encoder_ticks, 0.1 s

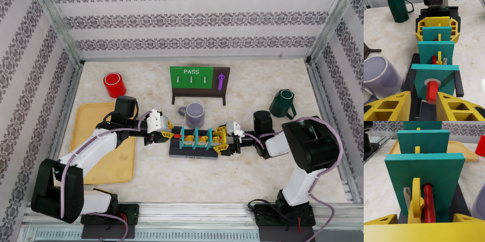R joints 15 102 26 45 -71 -33, 251 -77 88, 3 98 -18, 100 -2 6, 51. L joints -17 74 41 -14 55 51, 253 90 164, 15 -89 -44, -98 -9 -15, 23. Camera -185 17 963, 51 3 -86, 1 -100 -3
2216,3208,2340,2559,1237,1671,51,1855,2894,2514,1891,2669,2629,23

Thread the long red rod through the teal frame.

2280,3201,2412,2395,1362,1652,38,1839,2831,2508,1847,2556,2486,64
